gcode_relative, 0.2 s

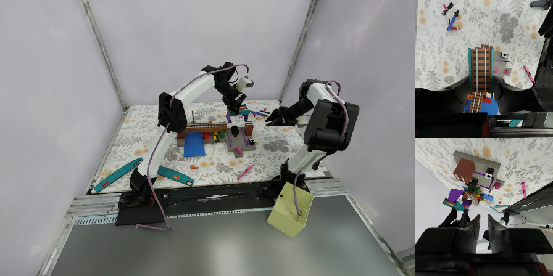R 240 -270 199, 31 45 -83, -93 -1 -35, 18. L 363 -134 204, 15 -68 -72, -98 -18 -3, 58. Camera -381 67 707, 73 -6 -69, -8 -100 0

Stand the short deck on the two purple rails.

T1 G91 G1 X0.0 Y0.0 Z0.0 A0.0 B0.0 C0.0 S18.9
T2 G91 G1 X0.6 Y0.0 Z-6.6 A-0.1 B0.2 C-2.2 S17.3
